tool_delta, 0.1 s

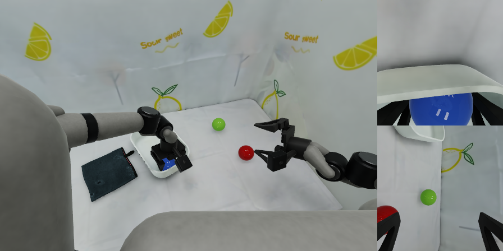R 214 442 369, -70 37 60, -13 -90 41, 89. L -77 596 373, -9 98 -16, -80 -17 -58, 60. Base. Camera 626, 0 72 69, 100 0 0

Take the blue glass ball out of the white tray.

R501499501500500502500 L500502493500500500458 B500500500
